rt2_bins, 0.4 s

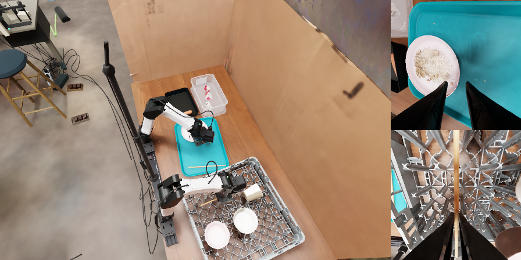R 311 -267 133, 4 1 -100, 7 -100 0, 7. L 325 129 75, 21 30 -93, 9 -95 -29, 35. Camera 91 -505 1277, 16 50 -85, 95 -31 0

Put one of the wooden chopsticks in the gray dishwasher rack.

0 131 132 106 128 126 128 255 132 129 114 126 127 128 169
